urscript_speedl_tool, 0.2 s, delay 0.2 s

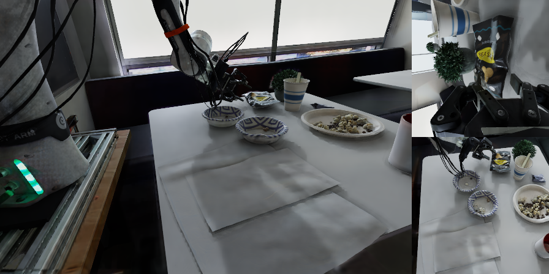R 161 241 863, 86 51 5, -51 86 -3, 59. Camera 287, -3 46 89, 100 6 0

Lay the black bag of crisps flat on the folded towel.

speedl(in_tool([-0.004, -0.020, 0.034, 0.00, 0.00, 0.00]), a=5)
rq_move(82)
